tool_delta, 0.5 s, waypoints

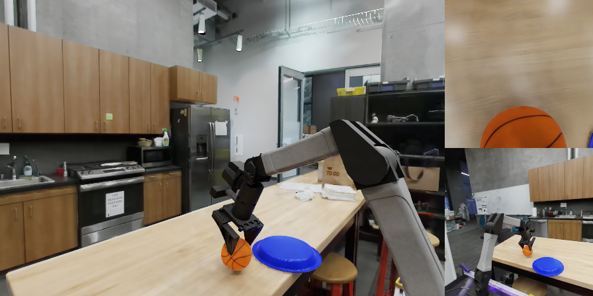R 57 331 645, -30 91 30, 73 1 68, 69. Camera 406, 0 7 100, 100 -2 0

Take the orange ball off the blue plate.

R506501496499503500483
